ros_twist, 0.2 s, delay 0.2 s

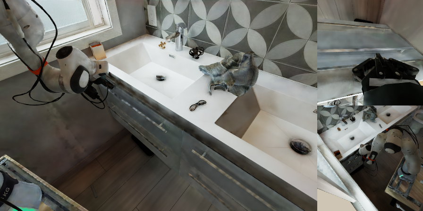R 606 102 -89, 51 3 -86, 18 97 15, 1. Camera 101 -487 447, 62 35 -70, 44 -89 -5

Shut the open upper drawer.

twist: {linear: {x: 0.009, y: -0.002, z: 0.000}, angular: {x: 0.00, y: 0.00, z: 0.00}}
gripper: {position: 0.000}
